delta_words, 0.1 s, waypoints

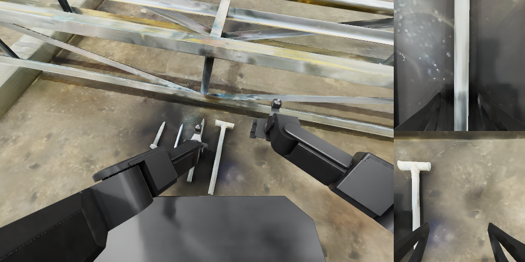R 265 572 315, 8 94 33, 98 -1 -22, 78. L 12 747 325, 8 93 36, 98 -1 -21, 50. Base. Camera 764, 2 87 50, 100 -2 0

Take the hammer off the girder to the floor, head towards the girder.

R near 1 tipaway 0 open 2 L down 1 tipaway 0 open 1 B500500500
